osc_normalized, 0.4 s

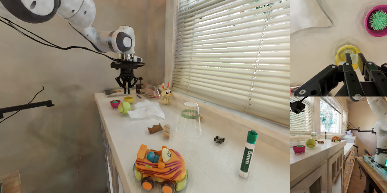R 665 201 78, -1 4 -100, -65 76 3, 17. Camera 185 -462 281, 66 70 -28, 73 -69 -1

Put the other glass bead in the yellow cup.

[0.023, 0.041, -0.083, 0.003, -0.005, 0.000, 0.99]
